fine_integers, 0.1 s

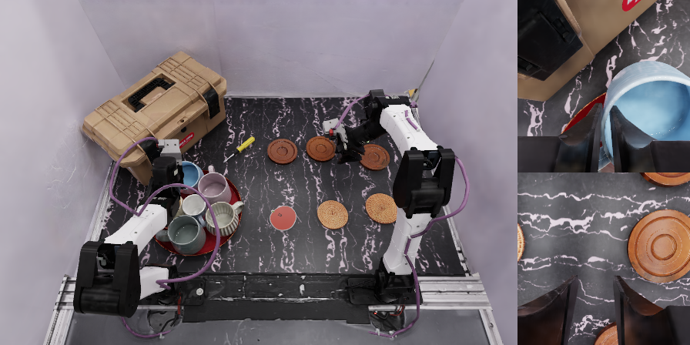R 392 -206 111, 0 65 -76, 100 7 5, 35. L 341 325 95, 85 22 -48, 16 -97 -16, 7. Camera -172 28 947, 52 2 -86, 0 -100 -2
39157,-20642,11112,-17373,-18939,-6985,3537,34093,32488,9509,-25300,-917,-14571,669

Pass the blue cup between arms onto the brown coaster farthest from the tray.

34901,-14330,16205,-17785,-18726,-8587,3377,34374,32571,13121,-25104,-1108,-14996,0
